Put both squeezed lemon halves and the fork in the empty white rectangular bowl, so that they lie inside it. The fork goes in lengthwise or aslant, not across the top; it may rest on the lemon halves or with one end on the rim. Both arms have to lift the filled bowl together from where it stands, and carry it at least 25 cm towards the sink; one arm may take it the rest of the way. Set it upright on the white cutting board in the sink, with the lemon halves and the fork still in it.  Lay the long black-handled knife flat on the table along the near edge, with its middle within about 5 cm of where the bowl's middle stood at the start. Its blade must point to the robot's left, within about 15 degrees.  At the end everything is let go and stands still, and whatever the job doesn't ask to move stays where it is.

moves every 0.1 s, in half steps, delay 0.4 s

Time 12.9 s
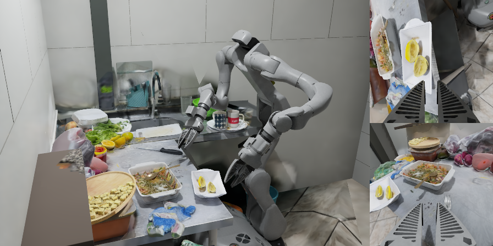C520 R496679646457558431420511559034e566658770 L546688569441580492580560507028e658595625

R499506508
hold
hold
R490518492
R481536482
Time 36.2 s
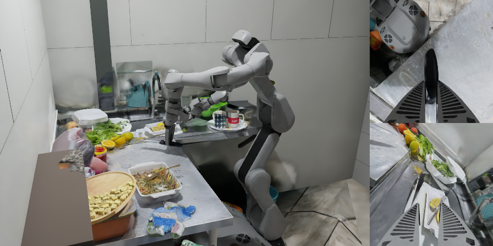C520 R484686769413549502466438570049e609628831 L477690682487599506462501407025e539575628

L504480465504468501490
L506476455504460499490
L507472445506454500490
L508470443506450500490
L512474438506446500490e552468462
L513474436506446500490e554464464
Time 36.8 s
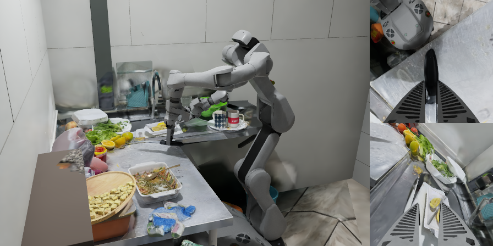C520 R484686769413549502466437570049e609628831 L478687678487599506479503402025e543573624

L508468433503448503490
L518478428501448503490
L529490426502448501490
L533496422503446499490
L535498421503446499490e559486477
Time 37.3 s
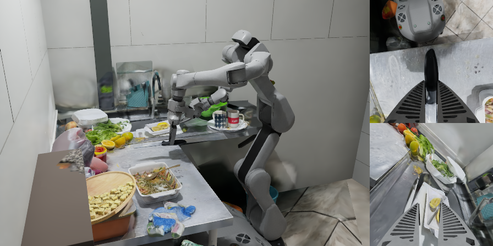C520 R484686769413549502466437570049e609628831 L481681663484599505524508403025e556567614

L538500420500448500490e558484481
L527488420499448504490
L533492421499446502490
L539498423502446501490
L539500423503448499490
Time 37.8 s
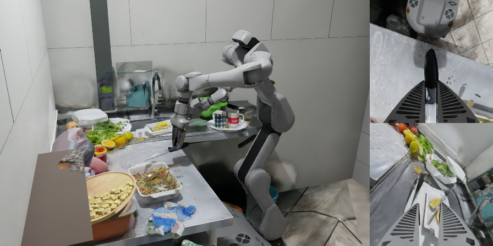C520 R484686769413549502466437570049e609628831 L489680642483599497568509428025e572566606

L541504421501448498490e538494495
L543506422501448498490e533492497
L534500423500448500490
L539508423499446496490
L552522423501446492490
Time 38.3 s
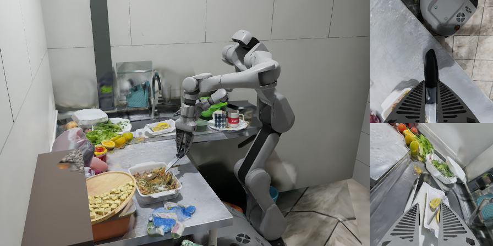C520 R484686769413549502466437570049e609628831 L498679624486599490592509463025e584566603

L557532425502448490490
L560546430502452490490
L554556434502456490490
L535568464502474494490e476508502
L515576488501490496490e467508503
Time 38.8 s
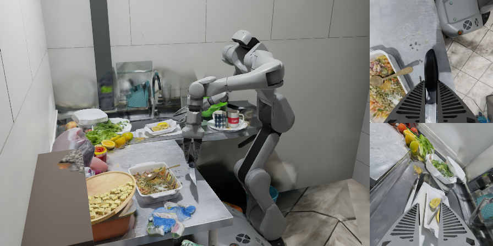C520 R484686769413549502466437570049e609628831 L508682604495599485599506509025e589566603

L491542495
L500530500
L507522505
L504518506
L505510504500500500532e489490502
